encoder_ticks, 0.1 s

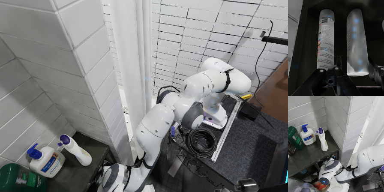R joints 72 80 12 -51 -67 109 124, 324 690 -62, 73 -19 -66, 24 97 -1, 42. Camera -18 690 838, 40 -50 -76, -78 -62 0
2870,2953,2180,1473,1284,3290,3460,42

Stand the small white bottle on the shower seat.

2875,2987,2176,1523,1280,3288,3440,42
